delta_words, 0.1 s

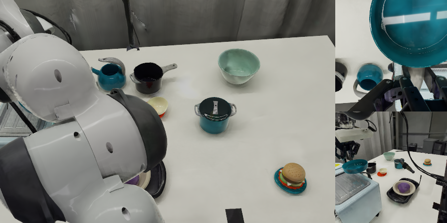R -374 662 679, -1 96 28, -100 -1 1, 27. Camera 938, -1 77 63, 100 1 0

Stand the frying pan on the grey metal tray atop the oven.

R left 16 up 3 away 1 tipaway 0 close 27
